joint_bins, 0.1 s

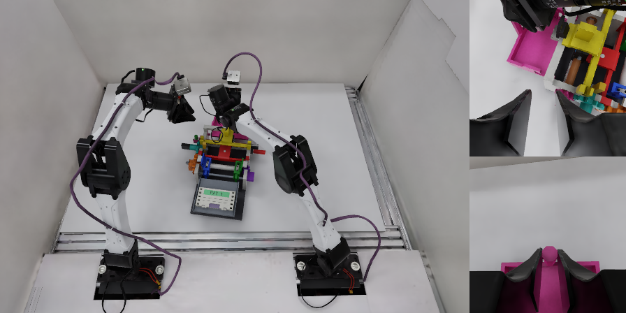R joints 36 139 123 -19 40 23, 565 -16 136, 89 -15 -44, -15 -99 3, 16. L joints -7 120 110 -47 57 53, 473 125 191, 20 -87 -45, -98 -22 0, 30. Camera -170 -14 946, 53 -1 -85, -1 -100 0

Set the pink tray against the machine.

128 128 127 128 128 128 0 128 128 128 128 128 128 81
